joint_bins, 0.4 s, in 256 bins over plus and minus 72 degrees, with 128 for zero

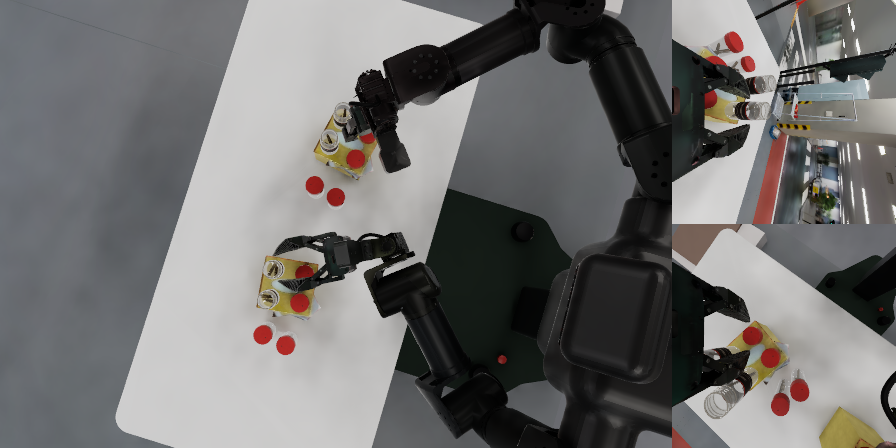R joints -68 -57 78 -100 16 4 82, 459 -259 129, 0 0 -100, 78 63 0, 57. L joints -19 3 -43 -93 30 16 77, 552 87 155, 83 46 -32, 48 -88 0, 53. Camera 441 39 1372, 2 -6 -100, -95 -31 0

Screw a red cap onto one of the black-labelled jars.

130 129 129 131 130 128 125 99 122 132 125 135 135 122 127 64
